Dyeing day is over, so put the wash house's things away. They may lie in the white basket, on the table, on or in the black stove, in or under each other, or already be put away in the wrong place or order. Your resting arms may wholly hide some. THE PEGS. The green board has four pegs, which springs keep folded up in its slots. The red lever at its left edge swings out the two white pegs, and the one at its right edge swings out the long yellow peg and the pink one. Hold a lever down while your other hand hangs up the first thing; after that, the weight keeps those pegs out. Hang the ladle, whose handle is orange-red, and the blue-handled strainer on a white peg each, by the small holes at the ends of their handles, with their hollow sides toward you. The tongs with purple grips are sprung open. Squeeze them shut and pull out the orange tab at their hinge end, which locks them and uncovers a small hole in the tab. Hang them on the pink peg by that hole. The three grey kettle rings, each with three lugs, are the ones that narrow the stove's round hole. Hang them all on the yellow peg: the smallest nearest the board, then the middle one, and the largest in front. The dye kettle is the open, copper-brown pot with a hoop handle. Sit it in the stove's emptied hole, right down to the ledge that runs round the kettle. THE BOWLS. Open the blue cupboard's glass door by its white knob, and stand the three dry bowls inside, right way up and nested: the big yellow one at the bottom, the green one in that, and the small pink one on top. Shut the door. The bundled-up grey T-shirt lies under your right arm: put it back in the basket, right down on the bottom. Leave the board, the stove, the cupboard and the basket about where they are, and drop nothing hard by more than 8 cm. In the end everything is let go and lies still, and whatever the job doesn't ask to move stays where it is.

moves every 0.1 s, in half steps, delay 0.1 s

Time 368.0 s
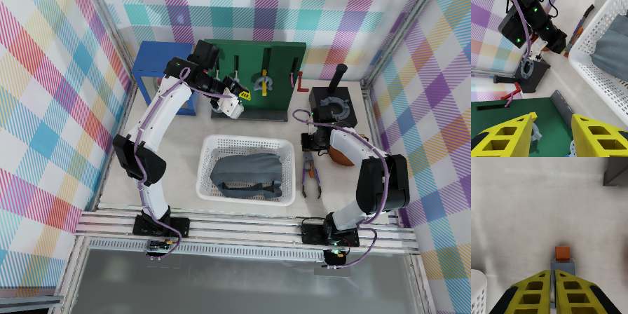C562 R574719377496595530600502506002 L507657380579561500448567446035

R524488415454510492500 L486484453466510500500
R522482423458510492500 L490492466480506499500
R519478449474508493500 L491498474486504499500
R515474473486506495500 L491502476488504499500
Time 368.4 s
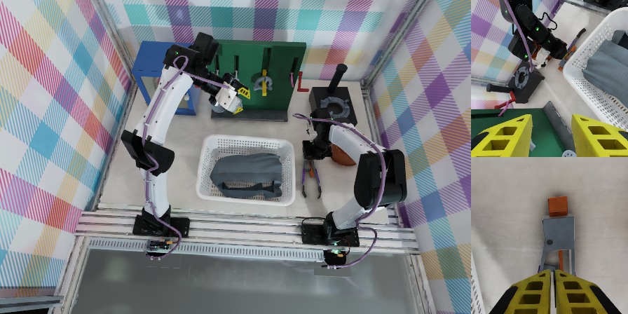C562 R576722364499600503600501503002 L507653377579560490447561441035

R514472491496506496500 L491500476488504499500
R512470501 L491502478488504499500
R512470505504504496500 L491502478488504499500
R510472505504504496500 L491502478488504499500
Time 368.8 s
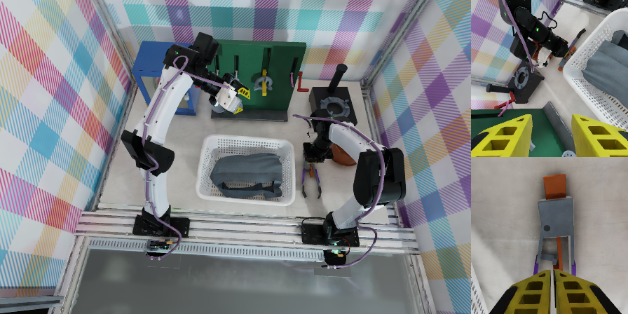C562 R577722363500600499600500502002 L507653376579560490447560441035

R510476505504502496500 L491502480490504501500
R508482502 L495502484492502500500
R508486500 L497502490
R506488502 L498500494
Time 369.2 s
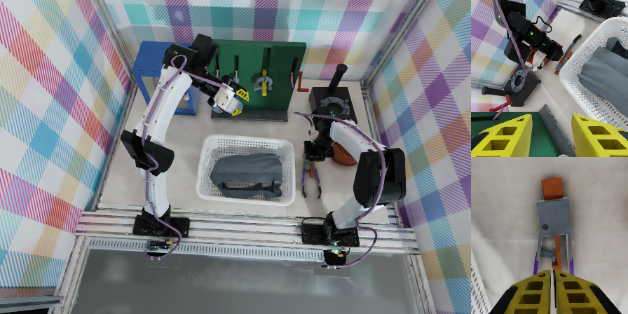C562 R577720363500600499600500501002 L506653374579559486446558439035

R504488504
R504490506506500498500
R502494504
hold
